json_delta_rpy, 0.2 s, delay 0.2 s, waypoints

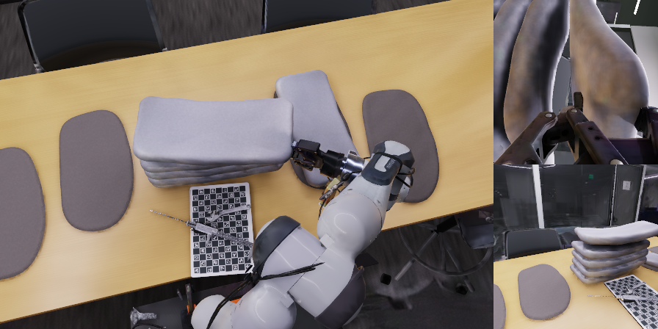R 506 -170 281, 45 89 -4, -1 5 100, 49. Camera -5 -5 1299, 42 -5 -91, -7 -100 2

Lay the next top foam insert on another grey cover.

{"arm": {"position": {"x": -5.5, "y": 7.6, "z": 14.4}, "rotation": {"roll": 2.9, "pitch": 0.7, "yaw": 0.1}, "grip": 0.11}}
